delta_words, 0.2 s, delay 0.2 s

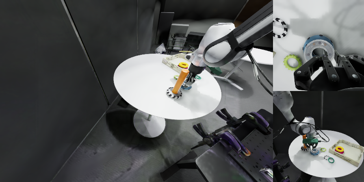R 365 393 439, 2 100 0, -39 1 -92, 24. Camera 437, 1 72 69, 100 -1 0

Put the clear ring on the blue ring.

R left 1 up 3 away 3 tipleft 1 close 24
